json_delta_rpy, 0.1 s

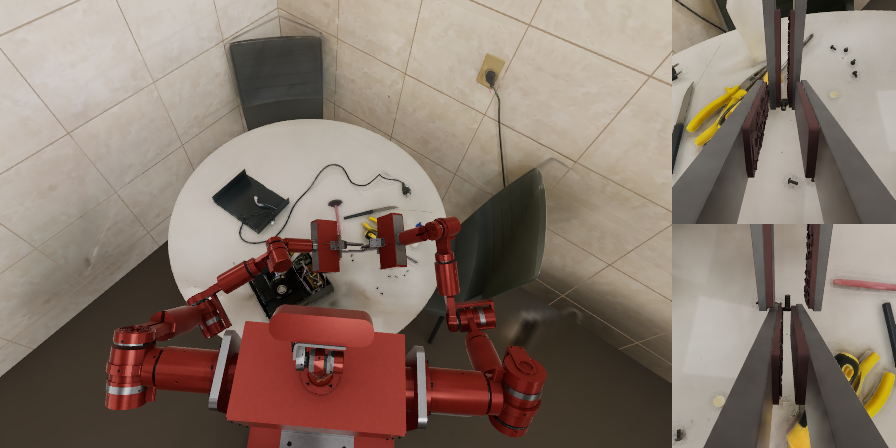R 469 -101 89, 20 53 -82, 94 13 31, 4. L 464 -79 98, 27 -84 -47, -94 -13 -31, 16. Camera -119 -17 1225, 51 2 -86, 7 -100 3

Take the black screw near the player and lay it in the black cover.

{"right": {"grip": 0.00}, "left": {"position": {"x": 0.2, "y": 0.5, "z": -0.5}, "rotation": {"roll": -0.4, "pitch": 0.0, "yaw": 0.0}, "grip": 0.11}}
